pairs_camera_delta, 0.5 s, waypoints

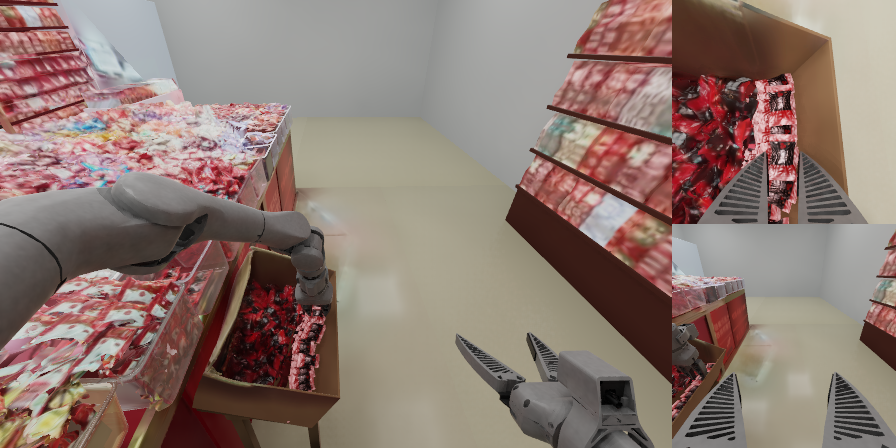R 288 211 491, -1 -21 98, 100 -2 1, 119. L -58 276 853, 1 67 74, 100 0 -2, 38. Base. Camera 550, 0 -83 -55

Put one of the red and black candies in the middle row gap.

R: position x=+0 y=+0 z=+0 | L: position x=+0 y=+9 z=+9 rotation rx=-0.5 ry=+0.2 rz=+0.2 grip=-19 | base forward=+0 left=+0 turn_left=+0.0
